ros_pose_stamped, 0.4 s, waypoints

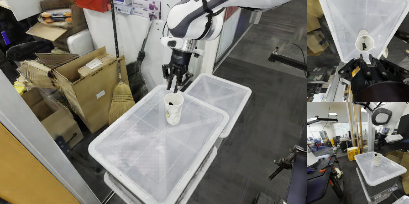R 689 -105 216, 2 38 -92, -100 2 -1, 31. Camera 380 413 738, 44 -55 -70, -81 -59 -5
pose: {position: {x: 0.6885, y: -0.1050, z: 0.2160}, orientation: {x: -0.688, y: 0.699, z: 0.131, w: 0.143}}
gripper: {position: 0.0312}

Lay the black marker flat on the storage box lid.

pose: {position: {x: 0.6865, y: -0.1057, z: 0.1446}, orientation: {x: -0.719, y: 0.668, z: 0.129, w: 0.143}}
gripper: {position: 0.0307}
